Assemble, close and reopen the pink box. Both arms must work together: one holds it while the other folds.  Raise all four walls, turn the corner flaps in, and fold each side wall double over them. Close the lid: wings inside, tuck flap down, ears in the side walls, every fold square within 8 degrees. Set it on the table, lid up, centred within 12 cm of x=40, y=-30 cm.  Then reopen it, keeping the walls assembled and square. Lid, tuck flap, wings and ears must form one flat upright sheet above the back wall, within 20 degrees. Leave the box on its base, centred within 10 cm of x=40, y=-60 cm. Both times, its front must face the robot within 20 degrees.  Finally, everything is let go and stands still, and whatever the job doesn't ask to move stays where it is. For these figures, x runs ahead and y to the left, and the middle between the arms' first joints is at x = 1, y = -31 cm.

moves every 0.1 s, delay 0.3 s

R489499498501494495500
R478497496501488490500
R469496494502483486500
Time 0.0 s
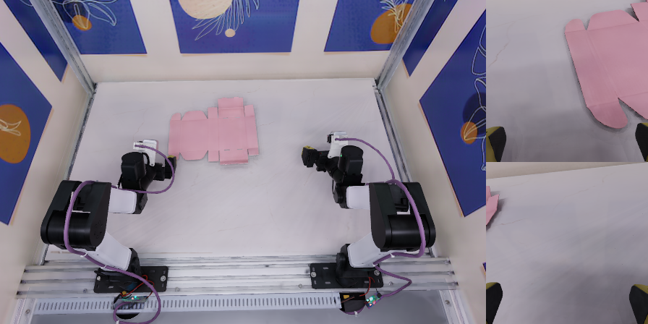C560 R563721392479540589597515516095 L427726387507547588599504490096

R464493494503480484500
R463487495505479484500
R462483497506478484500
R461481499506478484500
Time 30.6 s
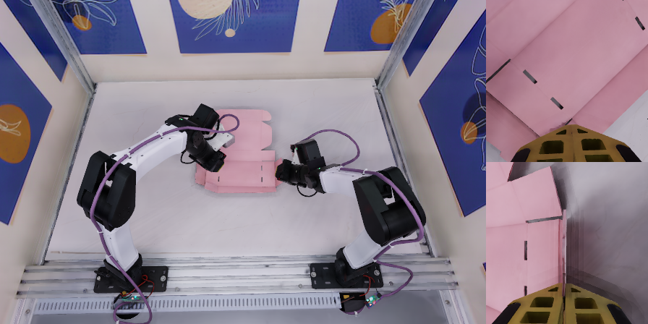C560 R529736375454577544585553497001 L480720371533594509573481435000

R499497500503500499500 L509502515505496500500
R500497500502500506500 L507500514505496500500
R501499500502500514500 L505499513505496500500
R501500500501500520500 L504499512505497500500
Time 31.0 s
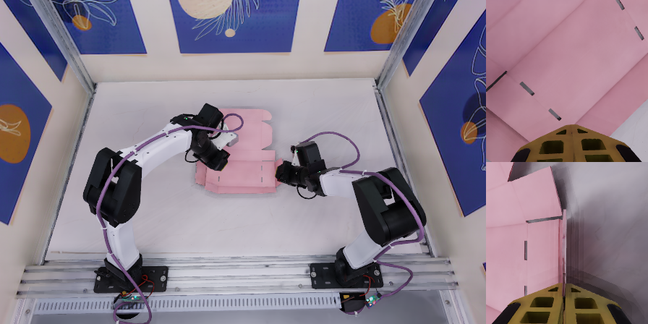C560 R529737375454575547585553499001 L483722373533594509573481435000

R500500500500499523500 L504499512505497500500
R496500500499497518500 L503499512505497500500
R494499499500496512500 L503499511504497500500
R493499499500497507500 L502499508503498500500
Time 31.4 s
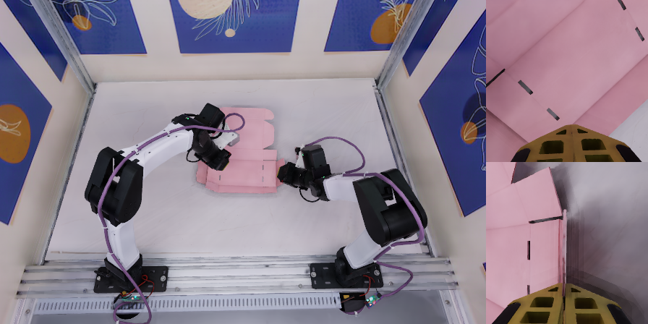C560 R530737375447569550579562498001 L484722373533594510573481435000

R494499498499497505500 L501500504
R495500498499497504500
R496502497498497503500
R497502498498498503500
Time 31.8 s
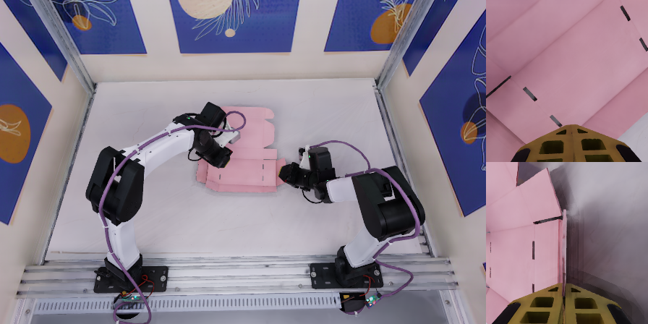C560 R530736375441563551572569499001 L485721376533593514575483436000

R499501499 L499501498
L499501498
L499501498
L499501498
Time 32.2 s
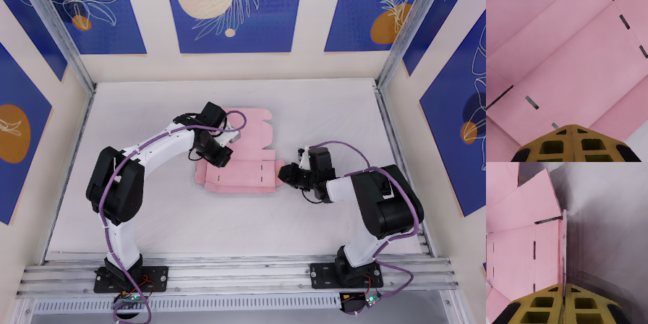C560 R529737374438562548570571499001 L485721377533593515575483436000

L499501498
hold
L499501498
L500515499501501500500
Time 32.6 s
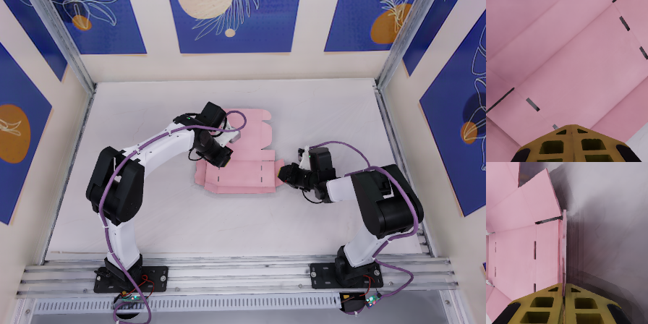C560 R529737374437561548569572499001 L485721377533593515575483436000

L501527500
L500528499
L502528501502502500500
L503525504503502499500
L503525504503502499500
L503523503503502500500
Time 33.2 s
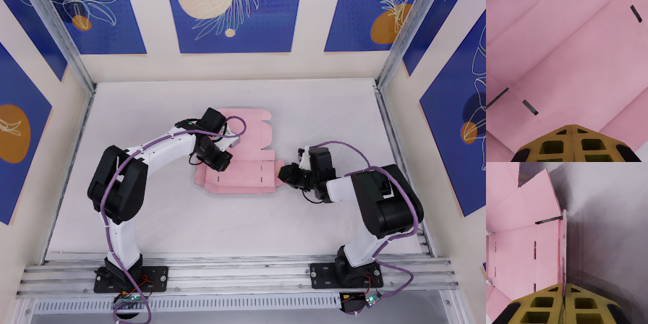C560 R529737374437561548569572499001 L484727376533593514575483436000

L502516502502502500500
L502513502502502500500
L501512502
L499515500
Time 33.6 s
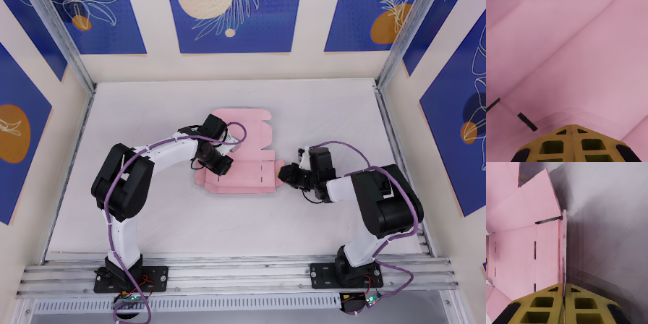C560 R529737374437561548569572499001 L485734376534593516575484436000

L498517499
L498516498
L499516499
L499513499
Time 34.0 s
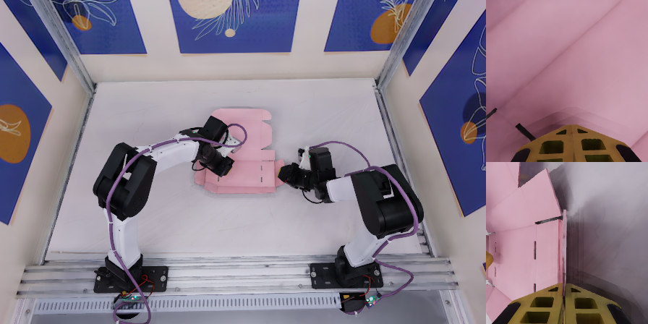C560 R529737374437561548569572499001 L486736377534592517574484435000

L498511498
L498510497
L497510497
L497510497
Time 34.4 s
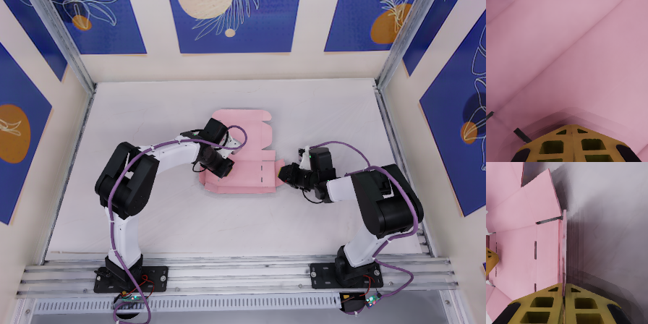C560 R529737374437561548569572499001 L486738378535592517574484435000

L497510497
L497510496
L497510497
L497509497
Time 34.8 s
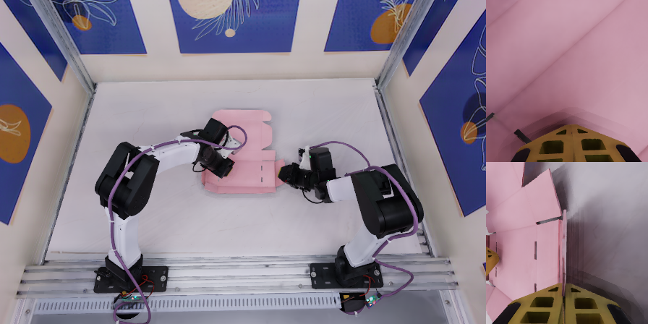C560 R529737374437561548569572499001 L486738378535592518574484435000

L497509496
L497509496
L497509496
L497509496
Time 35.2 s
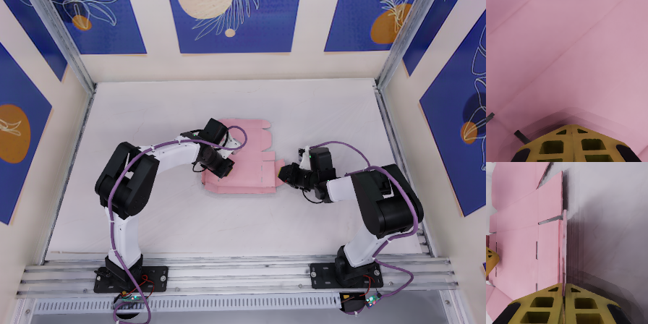C560 R529737374437561548569572499001 L486738378535592518574485434000

L497509496
L497509496
R500500500501500499515 L497509496
R500500500501500499515 L497509496
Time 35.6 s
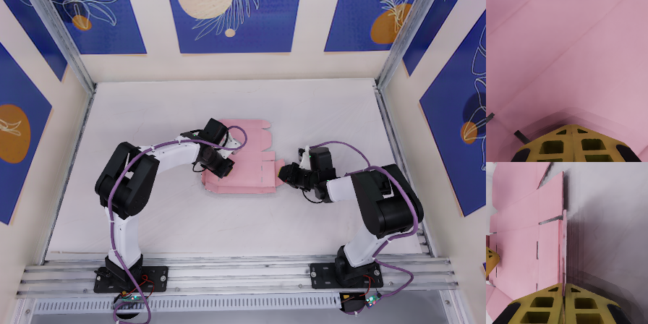C560 R529737375437561548569572499001 L486738378535592518573485434000

R500500500500500499510 L497509496
R502504497 L497509496
R502504496 L497509496
R502504496 L497509496
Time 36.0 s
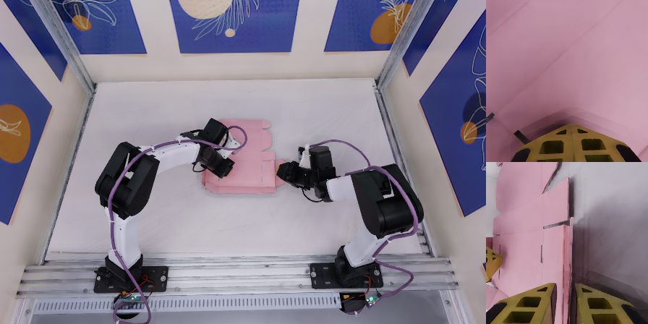C560 R529736376437560549569572500014 L486738378535592518573485434000

R516490485 L497509496
R529477474 L497509496
R526478474 L497509496
R513492477497497501500 L497509496
R499506493497492502513 L497509496
R495505508500490503513 L497509496
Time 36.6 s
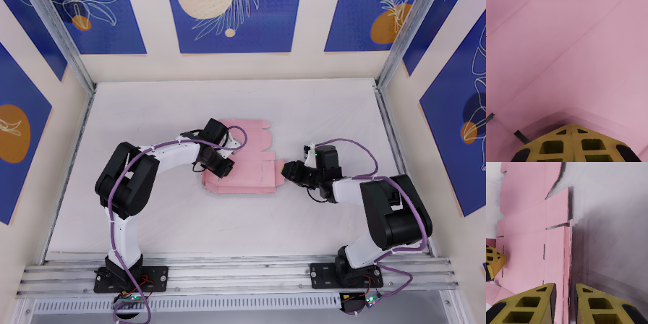C560 R535729375440560553570571500015 L486738378535592518573485434000

R495497517504490504506 L497509496
R494483531511489505512 L497509496
R493475538515488506512 L497509496
R492476536515488507507 L497509496
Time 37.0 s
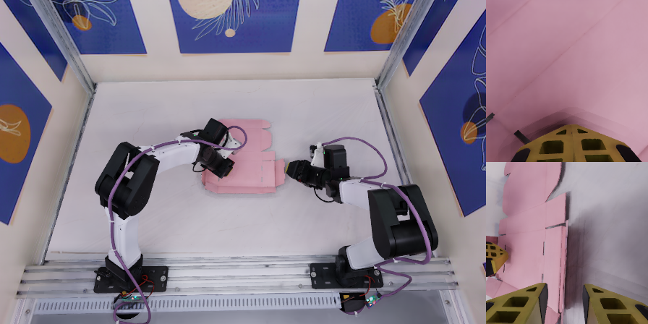C560 R537729374439560551571570502027 L486738378535592518573485434000

R486480537516489507508 L497509496
R481485535515489506508 L497509496
R479489534514489506505 L497509496
R483488524512491505500 L497509496
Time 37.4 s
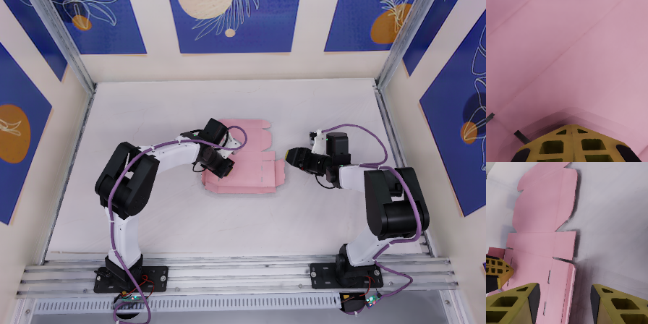C560 R537726385434554552569571513041 L486738378535592518573485434000

R483487520512492505508 L497509496
R483487517510492505507 L497509496
R482489518510492505500 L497509496
R484490515509492505500 L497509496
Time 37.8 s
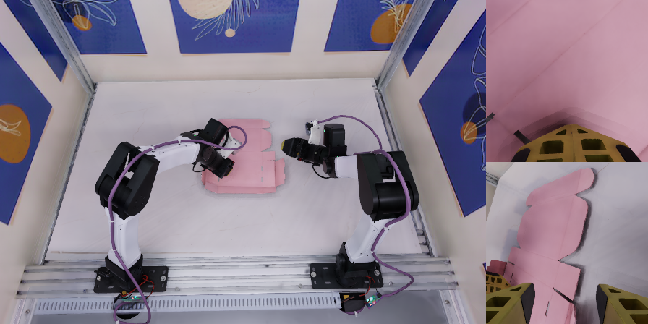C560 R535726395431548553567571523048 L486738378535592518573485434000

R485491512508493504500 L497509496
R486492510507493504500 L497509496
R486491509507493504500 L497509496
R486492509506493504500 L497509496
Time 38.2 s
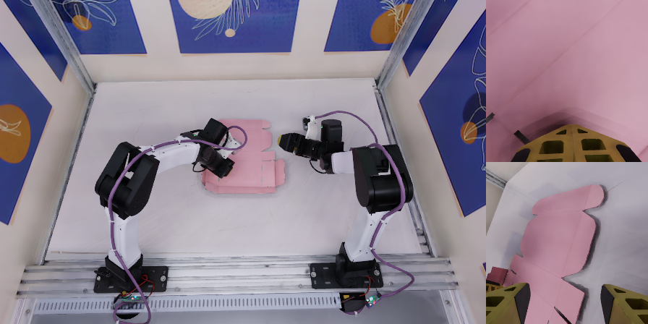C560 R532725400428544554565571529053 L486738378535592518573485434000

R486493508506493504500 L497509496
R487493506505494503500 L497509496
R489494503505494503500 L497509496
R490494501504495503500 L497509496
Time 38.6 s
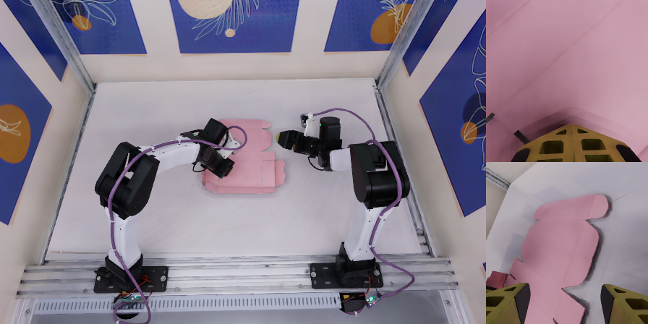C560 R531725403427542554564570532053 L486738378535592518573485434000

R491494501504495503500 L497509496
R491495500503495503500 L497509496
R491495500503495503500 L497509496
R492495500503496503500 L497509496
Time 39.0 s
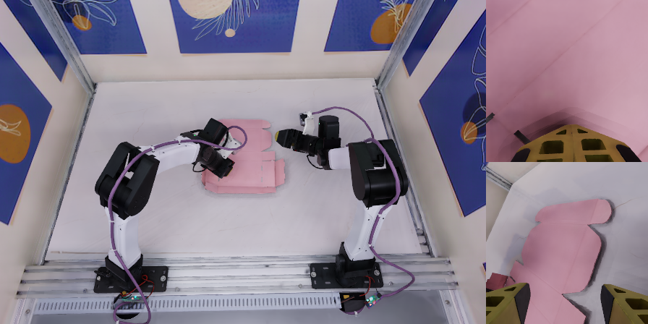C560 R530724404427541554563570534053 L486738378535592518573485434000

R495496500502497502500 L497509496
R497497500 L497509496
L497509496
L497509496
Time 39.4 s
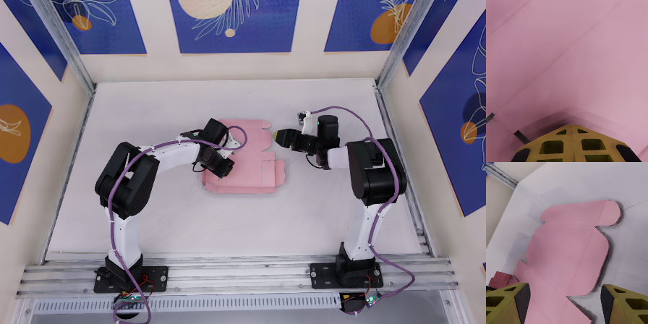C560 R529724404424538553561570537053 L486738378535592518573485434000

L497509496
L497509496
L497509496
L497509496
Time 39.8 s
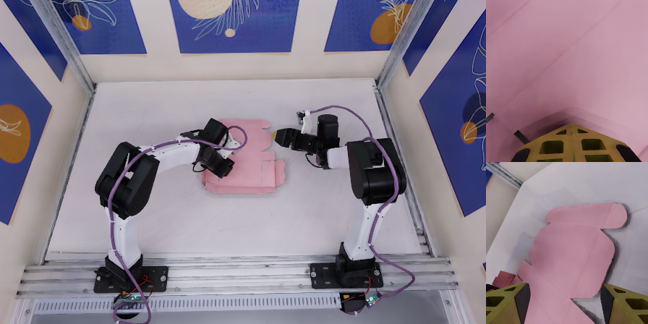C560 R528723404423537552560570539053 L486738378535592518573485434000

L497509496
R499503502495502494500 L497509496
R498506505491504488500 L497509496
R497509506487505483500 L497509496
R501513504484507479500 L497509496
R505517501481509477495 L497509496
R508519498480509476495 L497509496
R509521496479509475495 L497509496
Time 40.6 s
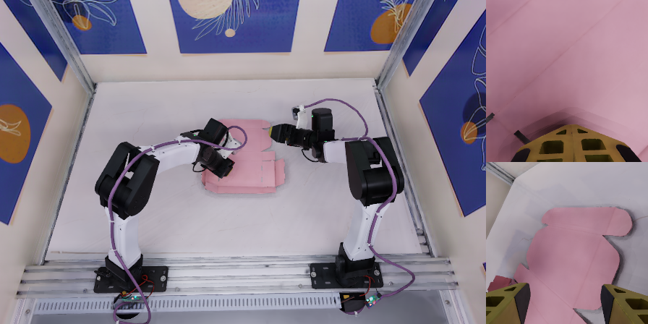C560 R524722408426545550565567536053 L486738378535592518573485434000

R511525495478509475500 L497509496
R512530493477510474500 L497509496
R513533490476510473500 L497509496
R514531489476510473500 L497509496
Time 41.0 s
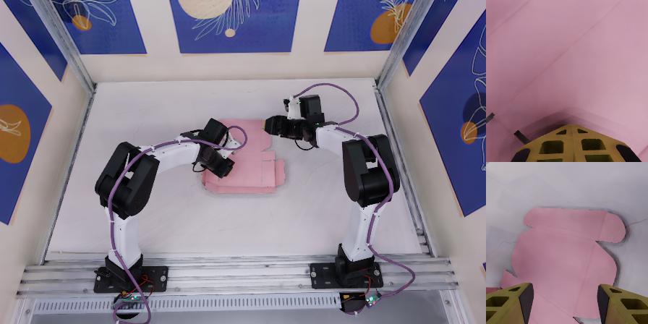C560 R522721412438562548578558525048 L486738378535592518573485434000

R515527489476510473500 L497509496
R517525488476510473495 L497509496
R518525486476511473495 L497509496
R520528481480509478500 L497509496
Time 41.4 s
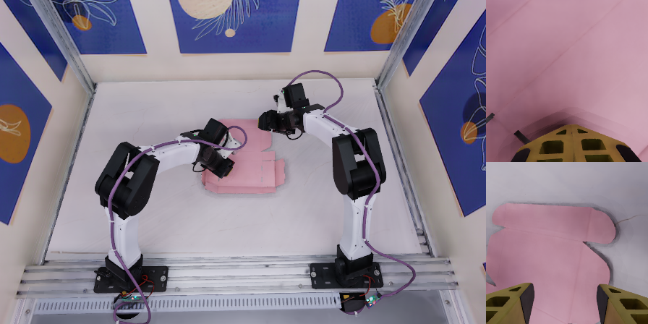C560 R519724415455579541589544514048 L486738378535592518573485434000

R522529476484507484500 L497509496
R524527475487506488500 L497509496
R521524481490506491500 L497509496
R519526483491505492500 L497509496
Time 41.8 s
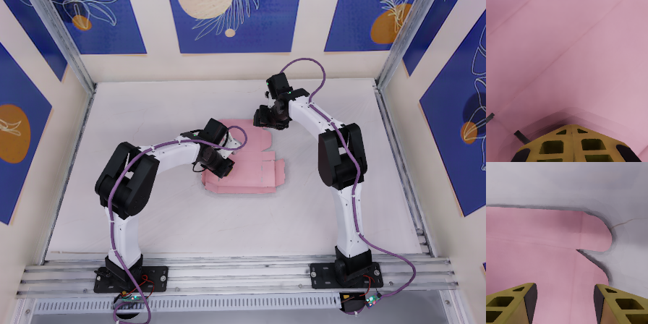C560 R518728418470590532595529505043 L486738378535592518573485434000

R518528483491505492500 L497509496
R518528484491504492500 L497509496
R517525485492504493500 L497509496
R516521486493504493500 L497509496
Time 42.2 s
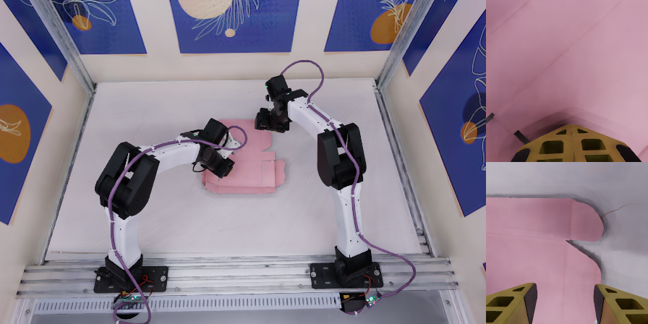C560 R519730416474592530596527503043 L486738378535592518573485434000

R516518487493504494500 L497509496
R515516488494504494500 L497509496
R515516488494504494500 L497509496
R515516488494504494500 L497509496
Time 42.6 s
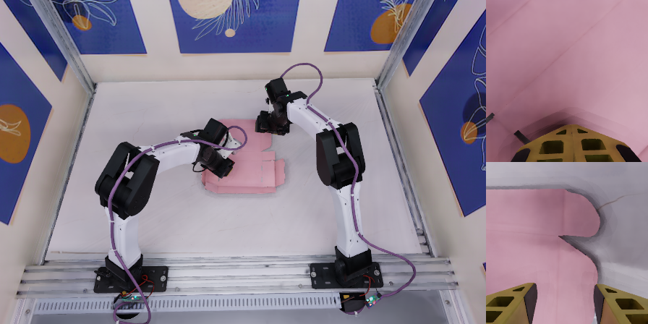C560 R519732415475593528597526503043 L486738378535592518573485434000

R514514490495504495500 L497509496
R511510492496503496500 L497509496
R507506494497502497500 L497509496
R504503495497501498500 L497509496
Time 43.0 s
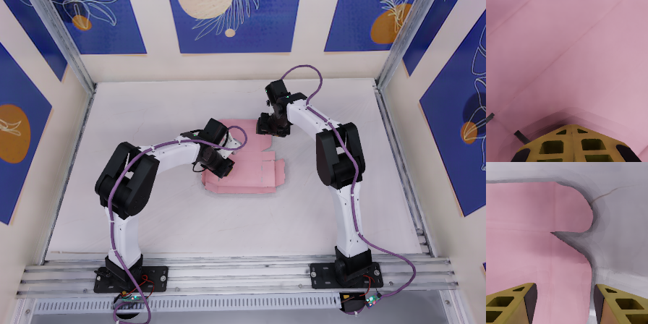C560 R521734414477594527597523501043 L486738378535592518573485434000

R502502496 L497509496
R501501498 L497509496
L497509496
R499497501 L497509496
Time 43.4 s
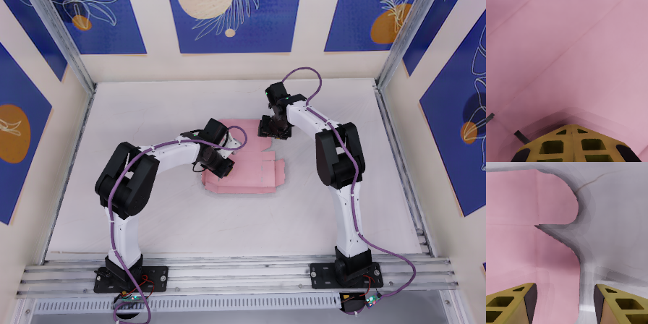C560 R523736412481595525598520498043 L486738378535592518573485434000

R498496502 L497509496
R498496503 L497509496
R499496503 L497509496
R499496503 L497509496
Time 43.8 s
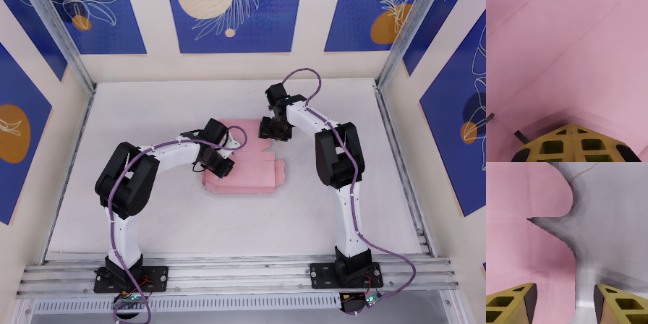C560 R523737411481596523598520498043 L486738378535592518573485434000

R498496503 L497509496
R498496503 L497509496
R499497502 L497509496
R499498501 L497509496
L497509496
L497509496
R497502500 L497509496
R495504501 L497509496
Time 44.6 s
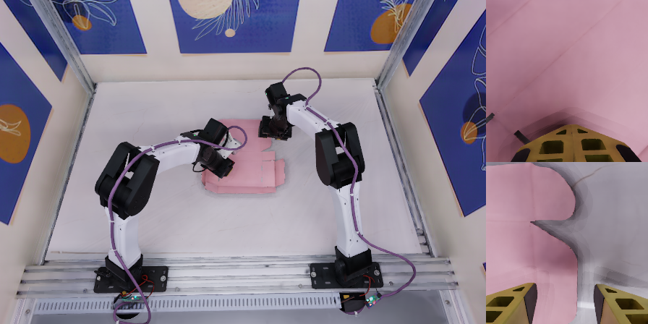C560 R523737412481595524598520498043 L486738378535592518573485434000

R494506501 L497509496
R493506501 L497509496
R491505501 L497509496
R489502502 L497509496
R488501502 L497509496
R490501502 L497509496
R493502501 L497509496
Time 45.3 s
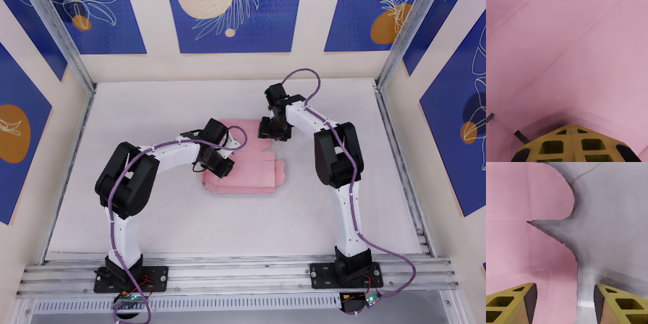C560 R522738412481596523598520497043 L486738378535592518573485434000

R496502501 L497509496
R496502500 L497509496
R496502500 L497509496
R497502501 L497509496
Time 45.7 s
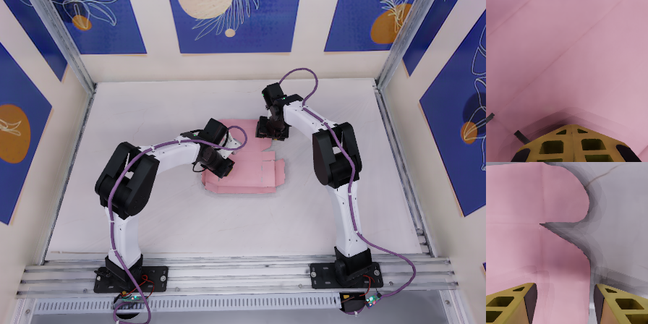C560 R520738412481595523598520497043 L486738378535592518573485434000

R498502501 L497509496
R499500502 L497509496
R500500502 L497509496
R500500502 L497509496
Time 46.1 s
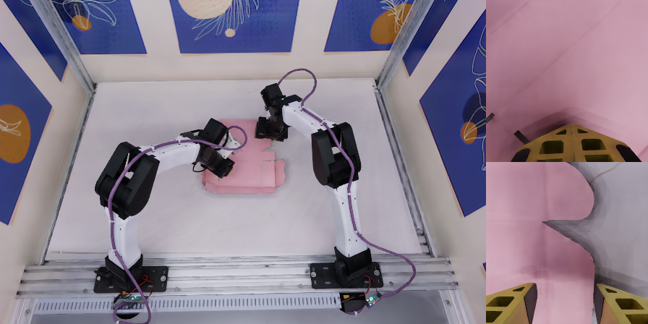C560 R520738411481595523598520497043 L486738378535592518573485434000

R500499502 L497509496
L497509496
R499500502 L497509496
R499500502 L497509496
L497509496
L497509496
L497509496
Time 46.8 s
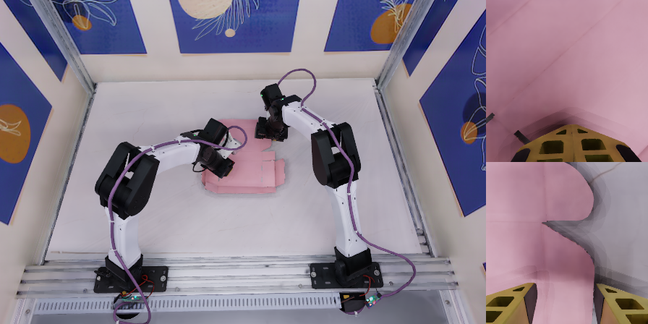C560 R520738412481595523598520497043 L486738378535592518573485434000

L497509496
L497509496
R498499499 L497509496
R496499498 L497509496
R495496499500500504500 L497509496
R495492499500500508500 L497509496
R495489499500500514500 L497509496
R494487498500500519500 L497509496
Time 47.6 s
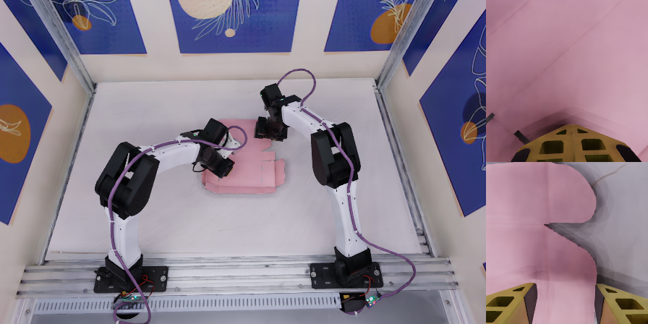C560 R519738412481595524598520498043 L486738378535592518573485434000

R491483496500499525500 L496509495
R488481495500499529500 L496509495
R488482495500498524500 L496509495
R488483495500498517500 L496509495
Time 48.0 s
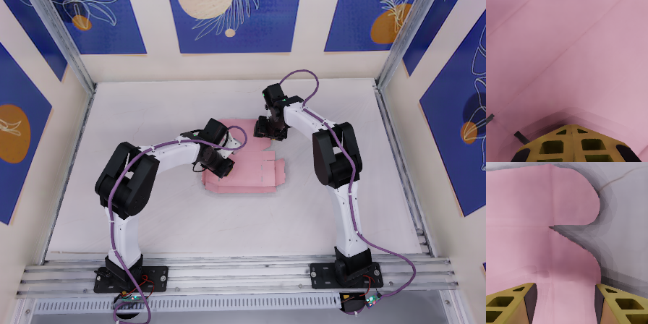C560 R518738413474593525596528497043 L486738378535592518573485434000

R491484495501498511500 L496509495
R492485494501498508500 L496509495
R495486493500498506500 L496509495
R496486493500498506500 L496509495
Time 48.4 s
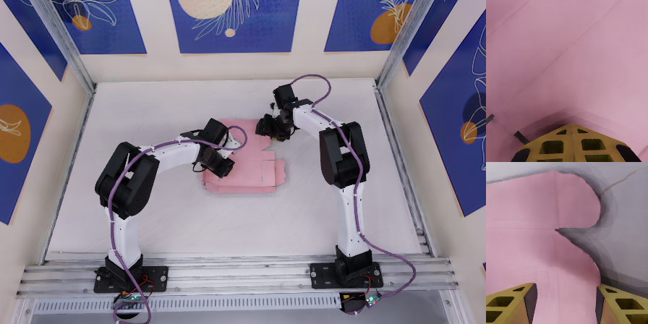C560 R518737414459588525590544495043 L486738378536592518573485434000

R497486494501499505500 L496509495
R499487497501499503500 L496509495498500502500
R499491501 L496509495
R500496502 L496509495
